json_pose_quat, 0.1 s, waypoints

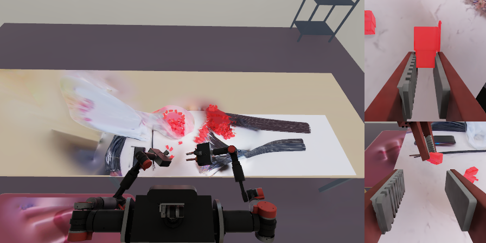R 433 -79 122, 0 92 -39, 100 0 0, 34. L 440 47 79, 29 -54 -79, -72 -67 19, 13. Camera -121 -21 1331, 57 -1 -82, 0 -100 2
{"right": {"position": [0.433, -0.079, 0.122], "rotation": [0.391, -0.588, -0.590, -0.391], "gripper": 0.034}, "left": {"position": [0.440, 0.047, 0.079], "rotation": [0.210, 0.878, -0.349, 0.251], "gripper": 0.013}}

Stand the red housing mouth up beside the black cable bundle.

{"right": {"position": [0.434, -0.079, 0.122], "rotation": [0.391, -0.588, -0.590, -0.392], "gripper": 0.035}, "left": {"position": [0.434, 0.030, 0.091], "rotation": [0.332, 0.725, -0.512, 0.320], "gripper": 0.000}}
